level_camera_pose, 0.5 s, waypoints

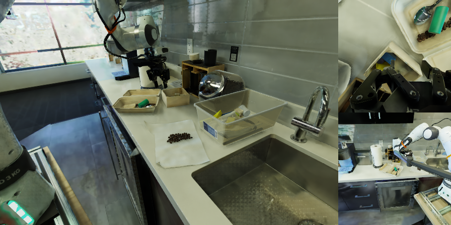R -60 307 909, 15 99 1, -80 12 58, 61. Camera 418, -2 46 89, 100 5 0
R485577477515599501420512558061

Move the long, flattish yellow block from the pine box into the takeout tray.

R501576479518598501410516542071
